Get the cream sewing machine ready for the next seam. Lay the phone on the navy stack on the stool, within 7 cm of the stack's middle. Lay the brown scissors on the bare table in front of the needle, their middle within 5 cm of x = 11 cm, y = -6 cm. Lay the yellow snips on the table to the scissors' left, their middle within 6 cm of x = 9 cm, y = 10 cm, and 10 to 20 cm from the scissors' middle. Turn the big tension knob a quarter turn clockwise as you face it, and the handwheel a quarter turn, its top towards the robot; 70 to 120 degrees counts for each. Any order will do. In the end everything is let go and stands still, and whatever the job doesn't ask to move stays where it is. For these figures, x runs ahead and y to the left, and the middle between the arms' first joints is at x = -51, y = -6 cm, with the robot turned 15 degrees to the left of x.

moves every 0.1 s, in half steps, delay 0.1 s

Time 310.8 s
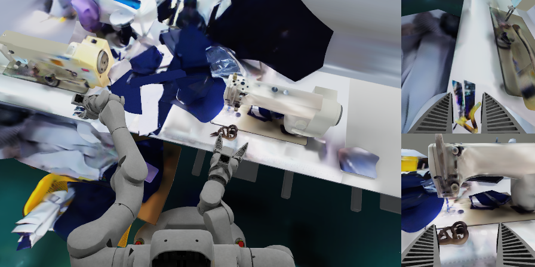C564 R537798388532541585593501465103e525775234 L366821436441574532520476595052e439752326

L515468513496506501500
L524466517495510503500
L531466519495514503500
L528474516494512501500
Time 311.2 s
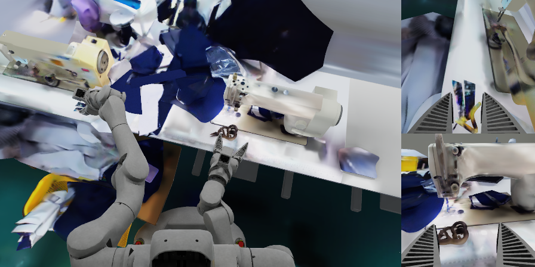C564 R537798388532541585593501465103e525775234 L371816439443575533527479594052e440750328

L519480512494508501500
L508488506
L500494502
L498498499
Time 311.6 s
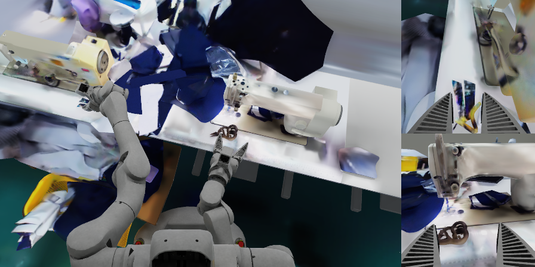C564 R537798388532541585593501465103e525775234 L374813441444575534530480593052e441748329

hold
hold
L497498497
hold
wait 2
